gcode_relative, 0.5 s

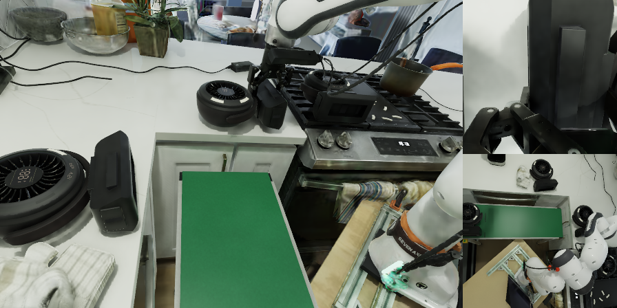R 568 -59 117, 0 -1 -100, 54 84 -1, 77. Camera 180 637 486, 44 -64 -63, -74 -66 15

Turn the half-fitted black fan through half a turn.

G91 G1 X39.9 Y13.7 Z1.8 A0.0 B0.4 C42.6 S37.1
